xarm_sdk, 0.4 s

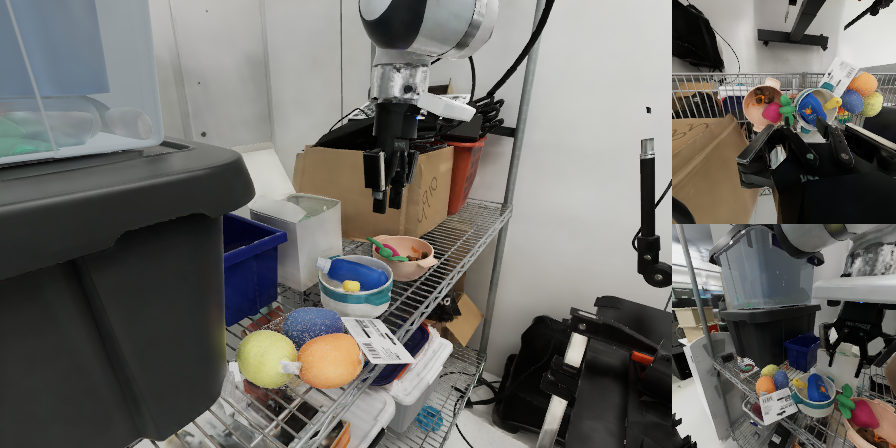R 653 -111 162, -2 13 -99, -9 99 13, 52. Camera 341 352 348, 64 -68 -37, -73 -68 -2
arm.set_servo_cartesian([653.4, -111.2, 161.5, 172.5, -0.5, -175.0])
arm.set_gripper_position(496)

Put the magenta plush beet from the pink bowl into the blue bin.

arm.set_servo_cartesian([673.4, -121.3, 145.4, 171.7, -0.1, -174.5])
arm.set_gripper_position(494)
